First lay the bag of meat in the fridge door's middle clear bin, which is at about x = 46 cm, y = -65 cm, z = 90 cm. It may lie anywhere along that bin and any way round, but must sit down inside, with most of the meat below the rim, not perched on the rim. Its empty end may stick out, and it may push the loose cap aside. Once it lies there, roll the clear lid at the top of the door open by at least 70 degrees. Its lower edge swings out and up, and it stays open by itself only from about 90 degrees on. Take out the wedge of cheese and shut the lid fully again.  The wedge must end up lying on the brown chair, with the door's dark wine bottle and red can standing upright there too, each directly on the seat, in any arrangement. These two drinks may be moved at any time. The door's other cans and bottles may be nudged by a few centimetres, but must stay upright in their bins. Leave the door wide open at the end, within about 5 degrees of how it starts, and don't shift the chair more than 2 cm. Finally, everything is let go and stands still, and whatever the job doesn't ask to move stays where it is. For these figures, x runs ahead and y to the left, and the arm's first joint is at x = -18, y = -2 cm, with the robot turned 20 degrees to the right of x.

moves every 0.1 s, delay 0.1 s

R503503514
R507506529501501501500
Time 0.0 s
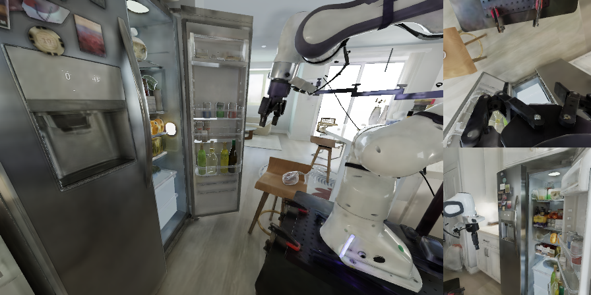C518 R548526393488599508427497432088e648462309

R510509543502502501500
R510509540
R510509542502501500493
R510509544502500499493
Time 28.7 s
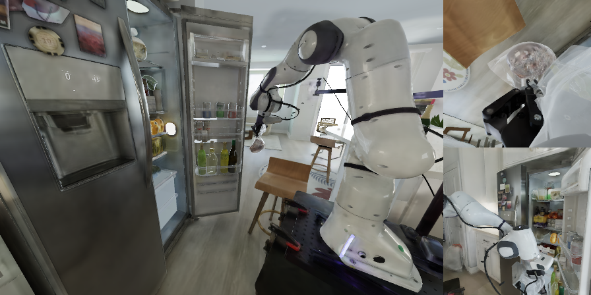C518 R563559503492595531409506459009e584456374

R473464487502512503491
R473464485503513503491
R477466486503512503491
R474467484506513504491
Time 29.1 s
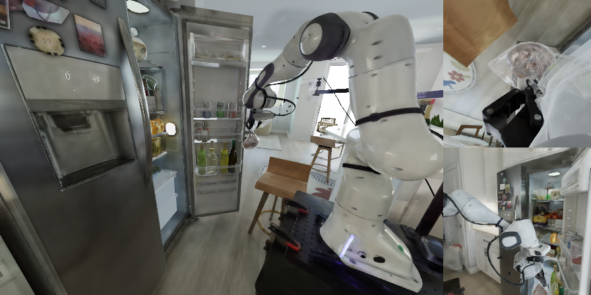C518 R552552501497594535405508470009e582454370

R473467483508514505491e523486480
R478472483508513505491e524487483
R476473479508514506491
R476473478510515507491
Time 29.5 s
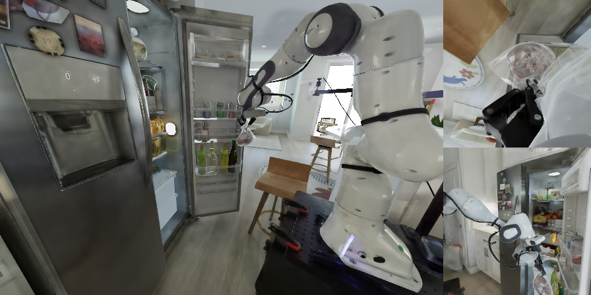C518 R543546499501590543402510481009e582453366

R480475480509514507491
R477476479509514507491
R476476479510516507491
R482478483509514506491
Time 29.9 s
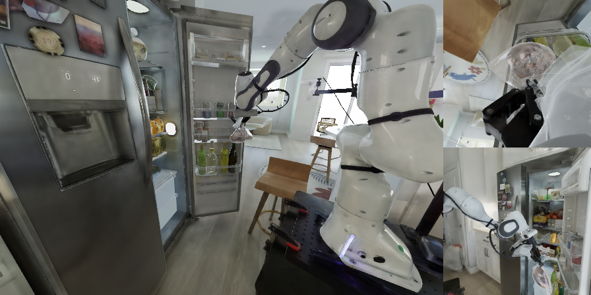C518 R531540493506584555400508498009e582451361

R480479484511515505491
R480479487512516504491
R480479492516517502491
R479480499518517500491
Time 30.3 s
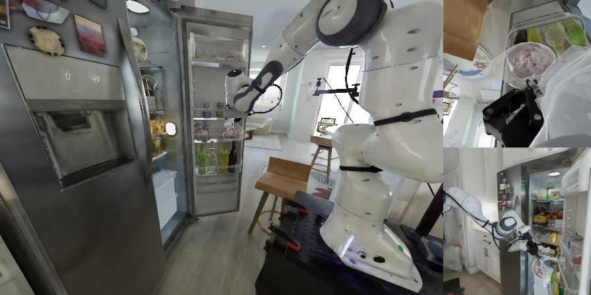C518 R520537487509576564401503511009e579452356

R481481509522516497491
R483481517524515495491
R492482519519512495491e460519489
R495483523519511494491e460522491
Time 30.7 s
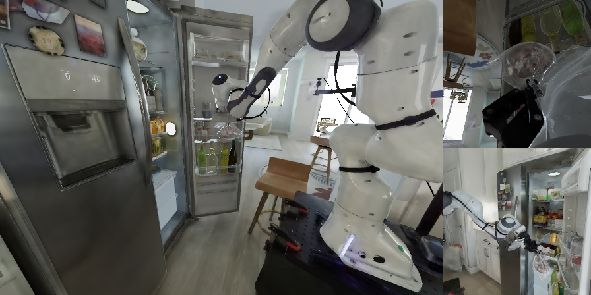C518 R511537486517564575402501522009e569456352

R498482525519510494491
R500482524518509494491
R503483521514507495491
R504482520513507496491
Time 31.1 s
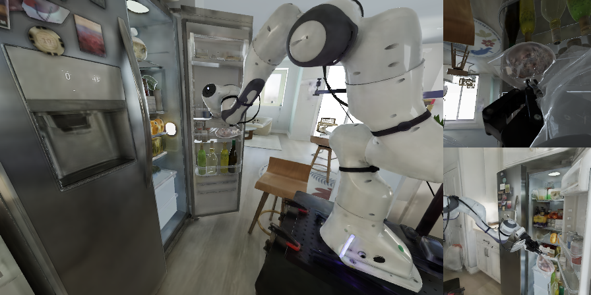C518 R506537489524552582404501527009e558462349

R506481520512507496491
R507480520512507496491
R506480519513507496491
R506480519513506496491
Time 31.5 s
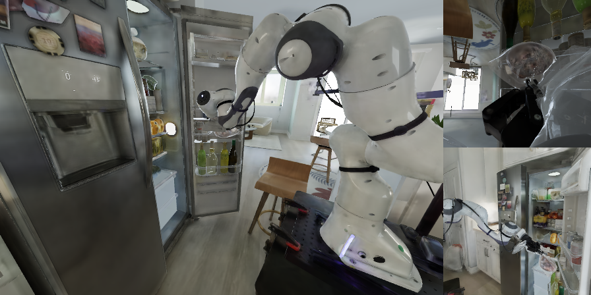C518 R504537491527544586404501529009e551468347

R506480519512506496491
R508480517510506497491
R511479515508505498491
R513479513506505499491
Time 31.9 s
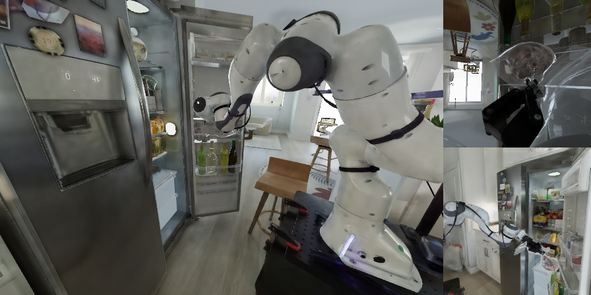C518 R502538493529538588405501531009e547472346

R514479512504505499491
R515479511504505499491
R515479511503504499491
R512483509503503499491
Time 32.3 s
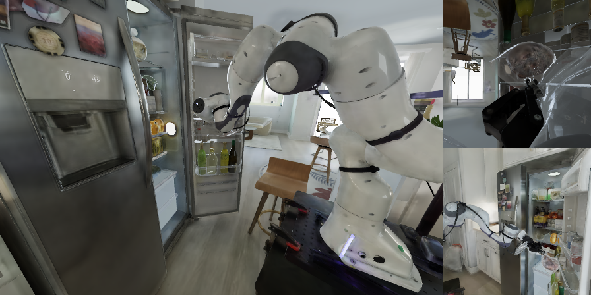C518 R504535495531535588406501533009e546473347

R508489506
R504496501
R501500498
R499501497
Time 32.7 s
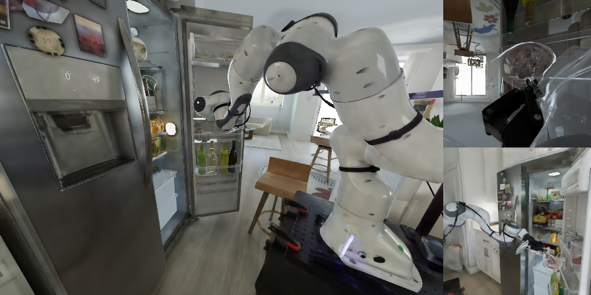C518 R506532497533533589406501535009e546473348

R499502497
R497503506501500500491
R495505516503500499491
R493507525505500498491
R491508533508500497491
R490509537510500496491
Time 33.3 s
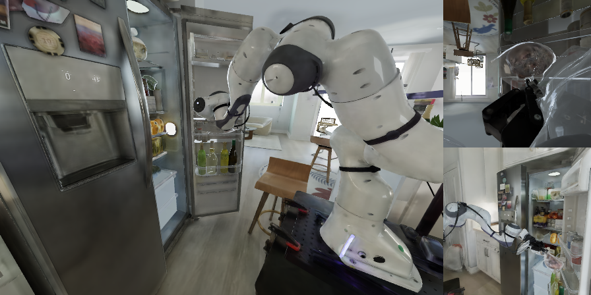C518 R505533500533531589406500535009e545475350

R487511538511500496491
R486512536511499496491
R486512534512499497491
R487513532512499499491
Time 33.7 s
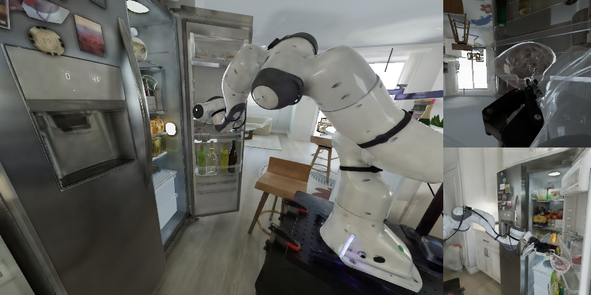C518 R504534509535522591407498536009e540483355

R487513531513499501491
R489515529512498502491
R490516528511498502491
R491517527509498501491
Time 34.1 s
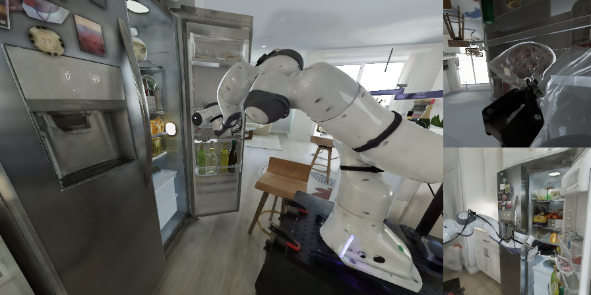C518 R502537515535515592407492537009e536491359

R491517527507498501491
R492520526502498500491
R493523524498498499491
R494528522492498498491
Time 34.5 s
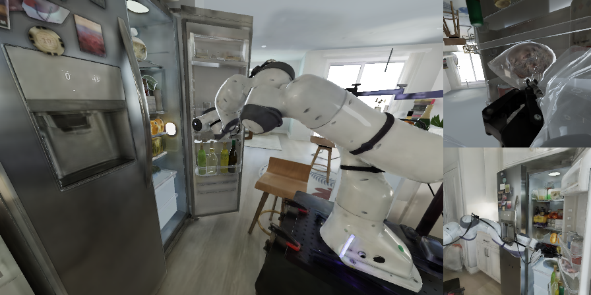C518 R501540521535511593407489536009e535498364

R494531520487498497491
R495527516488498497491
R496526514485498499491
R498525512484498500491
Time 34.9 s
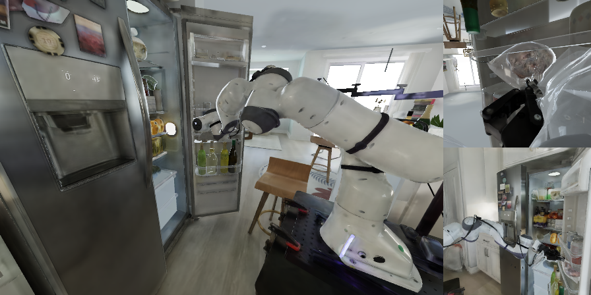C518 R500545526534517592407493536009e537499370

R498524510483498500491
R499520508486498500491
R499519507487498501491
R499521506487498501491
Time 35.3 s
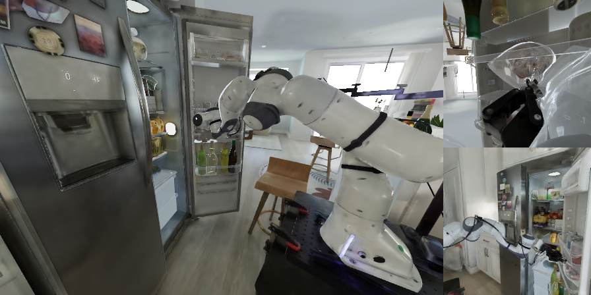C518 R500547528534527590407496536009e539498375

R499523505486498501491
R500523506485498501491
R500522505486498501491
R500518504490498500491
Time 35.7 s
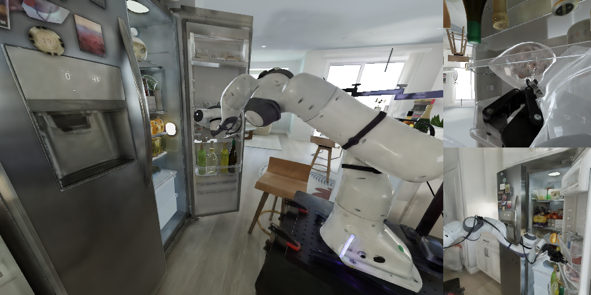C518 R499550529533535587407498536009e542496378

R500516502493498500491
R500516500494499499491
R499517498494499499491
R500517498495499499491
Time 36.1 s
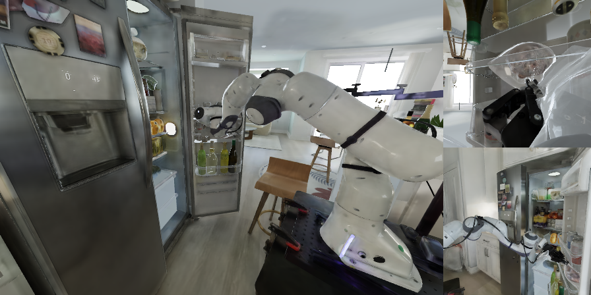C518 R499550530532539586406499535009e543496380

R501516499495499500491
R502514500496499500491
R502511501
R501508501
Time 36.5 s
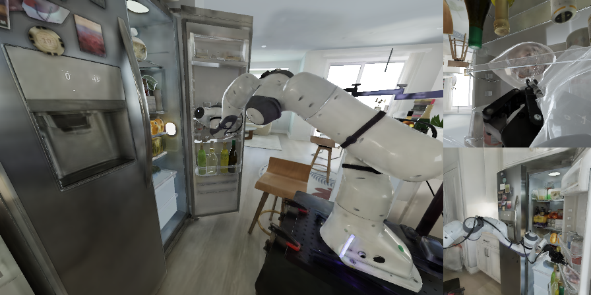C518 R500552530532542585406500535009e543496381

R500506500
R499505499
R499503499
R500502499
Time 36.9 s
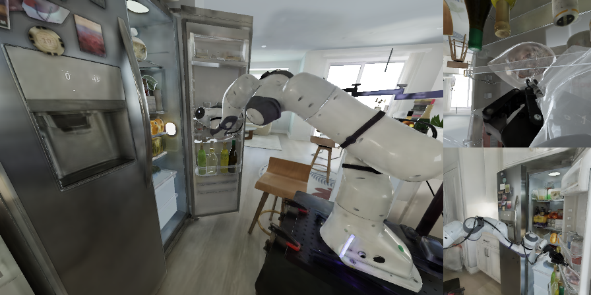C518 R500554530531543585406501534009e543496381

hold
hold
hold
hold
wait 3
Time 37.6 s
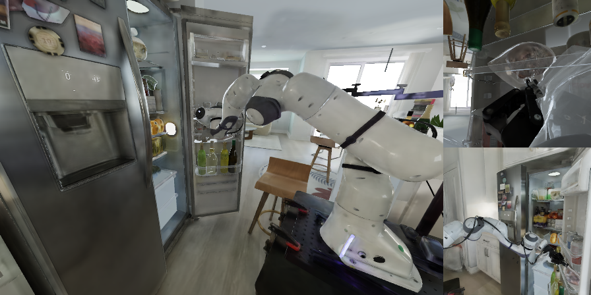C518 R500554530531543585406501534009e543496381

hold
R500501499500501500522
R500501499500501500522
R500501499500501500521
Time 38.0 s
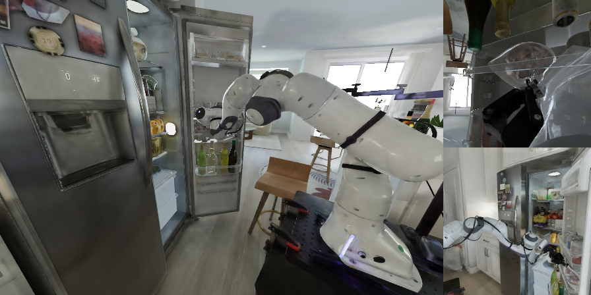C518 R500554530531542585406501534014e543496381

R500502499500501500513
R501502500
R501502500
R501502500
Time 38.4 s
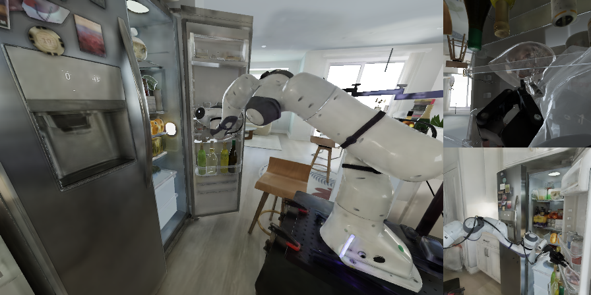C518 R499553530531542585406501534031e543496381

R501502500
R501502500
R501502500
hold
hold
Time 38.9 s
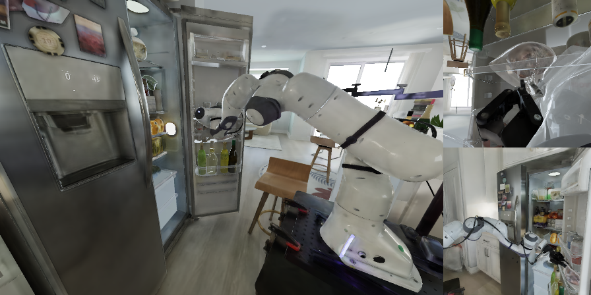C518 R500554530532542585406501535031e543496380

R496497491
R492492481
R487479466
R484466453
R487451447500498498500
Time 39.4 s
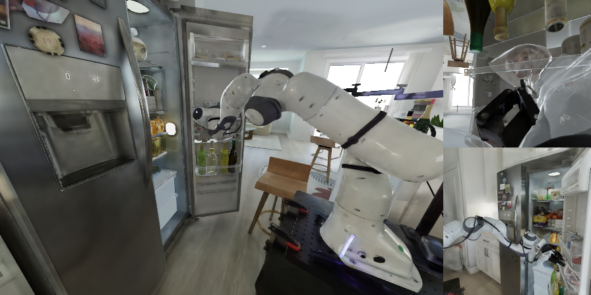C518 R495552524532541585406501535031e542494376

R493441445499497495500
R506437454498493489508
R516438464498489483508
R524440472497486479512
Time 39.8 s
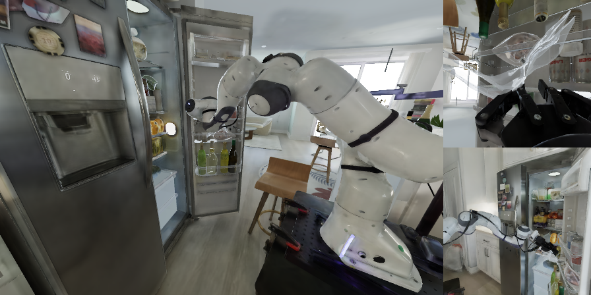C518 R491537513532537587406505532037e542486366

R527443476496485476506
R524445476495483476511
R521446475495482475507
R519447475495482475511
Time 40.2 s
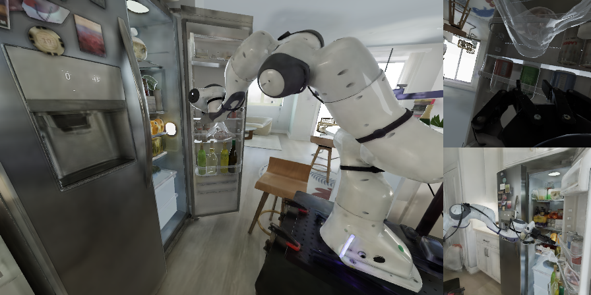C518 R497517508530528591406527523049e548474358

R518448476495482475506
R516450478496482475511
R515450481496482475506e559456492
R513452484497482475511e559460497
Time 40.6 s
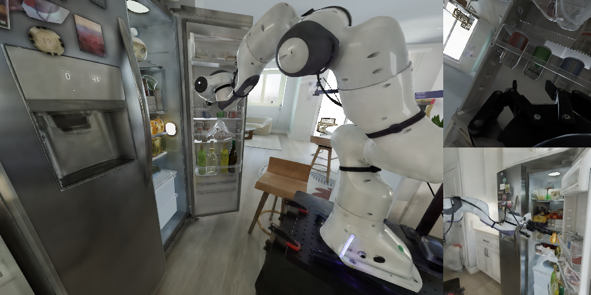C518 R501497503524519595416553511065e559462352

R511452487497483475506
R510451489498484475508
R507450491500484474500
R505450494501485474505
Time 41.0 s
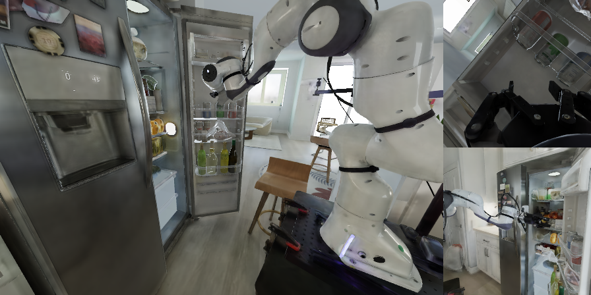C518 R504479501516511598431572503073e570455351

R503451497502485474500
R500451501503485474505
R498448504505485474500
R496444507507485474505
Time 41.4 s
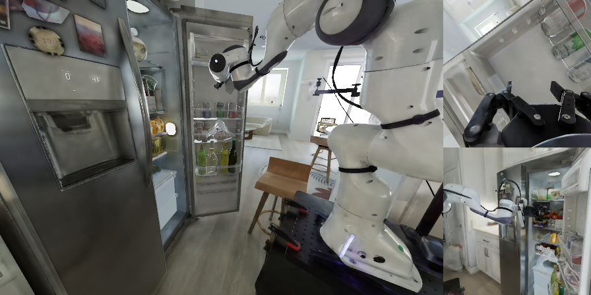C518 R505464502508503600450587501079e577451352

R494442508508486474500e522494512
R493441510509486473505e516497513
R493440511509486473500
R494439511510486473505
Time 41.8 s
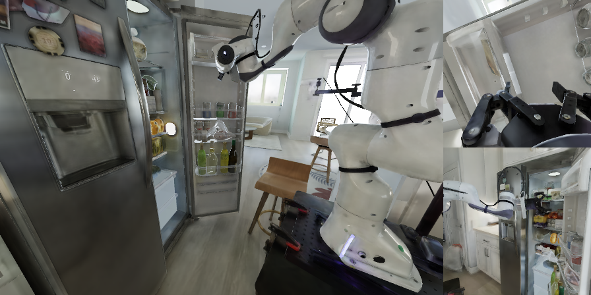C518 R503448505497494600473596505084e580451355

R494438511511487473500
R491440522509489478500
R487443534508492482500
R487462529506495488500
